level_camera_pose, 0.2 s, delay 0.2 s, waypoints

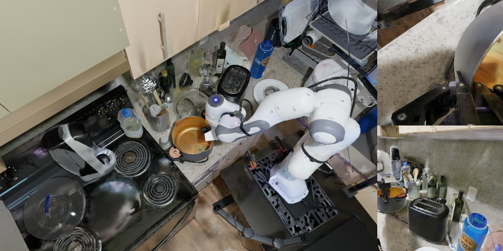R 141 1281 600, 6 100 -2, -99 6 -11, 4. Camera 1344, 1 89 46, 100 -1 0
R535820400506600498401506489004

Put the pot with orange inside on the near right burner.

R529800383500600500405500469000
